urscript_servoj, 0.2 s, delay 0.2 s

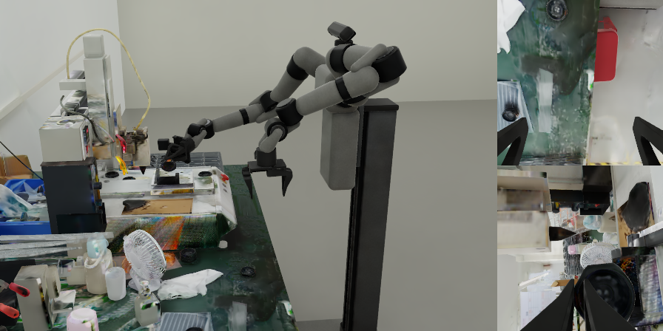R joints -26 33 -28 -75 119 40 -10, 585 -85 271, 58 80 -16, -6 -15 -99, 8. L joints -65 101 -75 -129 -1 19 -64, 280 357 313, -4 2 -100, -100 -4 4, 89. Camera 472 1804 931, -9 -94 -34, -100 9 0
servoj([-0.4595, 0.5744, -0.4806, -1.3089, 2.0700, 0.6899, -0.1772]) # right
rq_move(233) # right
servoj([-1.1261, 1.7684, -1.3114, -2.2465, -0.0224, 0.3231, -1.1140]) # left
rq_move(2) # left

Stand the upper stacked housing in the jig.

servoj([-0.4295, 0.5227, -0.4367, -1.3135, 2.0454, 0.6894, -0.1470]) # right
rq_move(255) # right
